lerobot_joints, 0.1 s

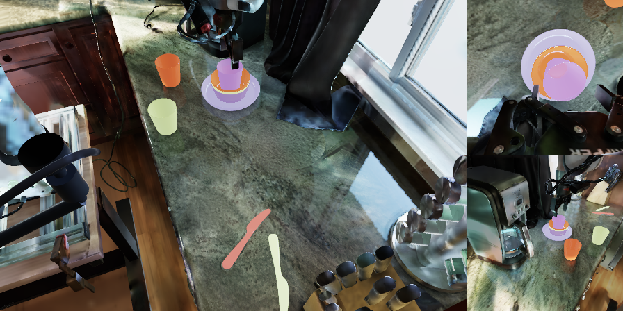R joints 17 7 -13 -119 3 128 2, 576 47 133, 2 2 -100, 0 100 2, 88. Camera 337 -672 679, 20 57 -80, 94 -34 -1
{"j1.pos": 17.1, "j2.pos": 7.0, "j3.pos": -13.2, "j4.pos": -118.5, "j5.pos": 2.9, "j6.pos": 128.0, "j7.pos": 1.6, "grip.pos": 100}

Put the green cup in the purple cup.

{"j1.pos": 16.9, "j2.pos": -2.7, "j3.pos": -13.9, "j4.pos": -127.1, "j5.pos": -1.0, "j6.pos": 126.1, "j7.pos": 2.9, "grip.pos": 100}
